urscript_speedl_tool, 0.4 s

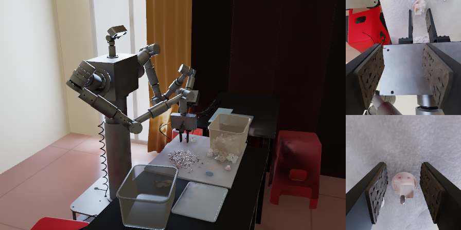R 69 820 1813, 5 100 1, -94 4 33, 33. L 58 690 1903, -24 71 -66, 92 -5 -39, 37. Camera 843, 0 34 94, 100 0 0

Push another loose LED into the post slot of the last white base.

speedl(in_tool([0.005, -0.007, -0.080, 0.00, 0.00, -0.01]), a=5) # right
rq_move(145) # right
speedl(in_tool([-0.028, 0.047, 0.060, 0.00, 0.12, 1.22]), a=5) # left
rq_move(137) # left
